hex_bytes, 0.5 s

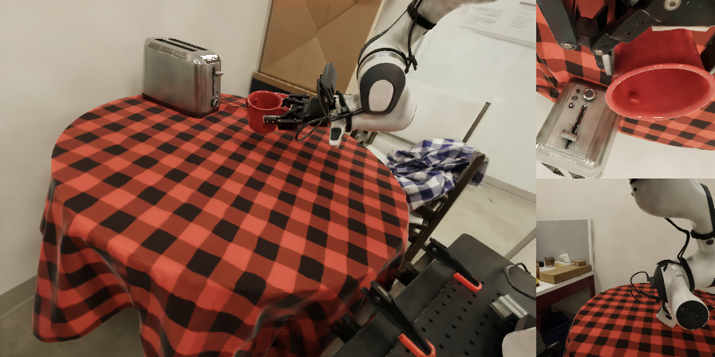R 51 227 677, -92 28 29, -22 27 -94, 81. Camera 345, 12 54 83, 98 -22 0

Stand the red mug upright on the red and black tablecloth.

A0286E85A7B27F4A0688B
